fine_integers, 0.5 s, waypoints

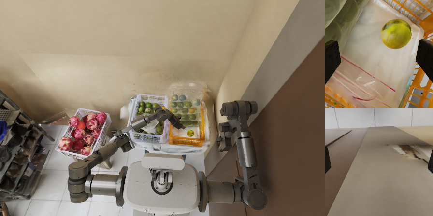R 417 -437 140, 4 -1 -100, 100 -3 4, 94. L 563 -126 166, 11 -58 -81, -83 -50 25, 72. Camera -172 -4 1447, 57 3 -82, 6 -100 1
41665,-43742,14008,22332,21641,325,9400,56267,-12639,16644,23080,-11902,5225,7238

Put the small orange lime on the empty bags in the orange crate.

41685,-43743,14010,22326,21641,334,9400,63559,693,22082,21837,-17197,5098,6048
